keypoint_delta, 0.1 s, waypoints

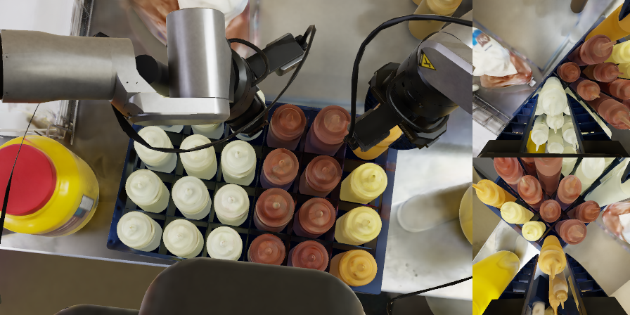R 222 952 232, -15 98 -10, -58 -1 82, 55. L 16 950 269, 22 96 14, 57 -1 -82, 55. Camera 1169, 0 98 19, 100 0 0

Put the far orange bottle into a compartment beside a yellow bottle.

R501524500491498508507499485 L499524499491500512507500489
